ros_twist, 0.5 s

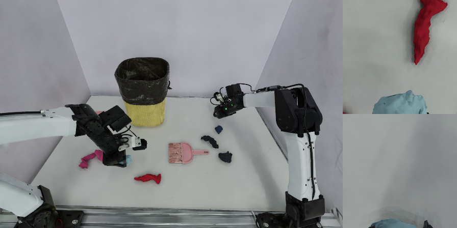R 542 -264 48, 55 23 -80, 39 -92 0, 38. L 179 183 119, 10 -23 -97, -97 -24 -4, 38. Camera -172 11 655, 76 -1 -65, 1 -100 2

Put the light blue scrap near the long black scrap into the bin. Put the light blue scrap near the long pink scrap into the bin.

right_twist: {linear: {x: -0.004, y: 0.028, z: 0.025}, angular: {x: 0.02, y: -0.07, z: 0.02}}
right_gripper: {position: 0.031}
left_twist: {linear: {x: 0.030, y: -0.002, z: 0.054}, angular: {x: -0.16, y: -0.05, z: 0.13}}
left_gripper: {position: 0.032}
